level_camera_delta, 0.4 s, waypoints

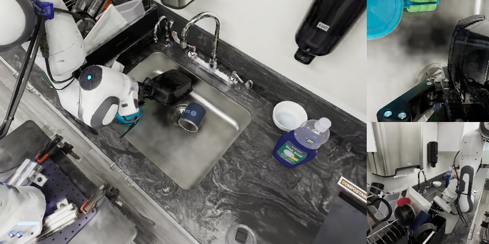R -131 783 523, 33 86 40, 53 -52 67, 11. Camera 781, 0 89 46, 100 0 0

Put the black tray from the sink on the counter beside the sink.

R517467522504502497501
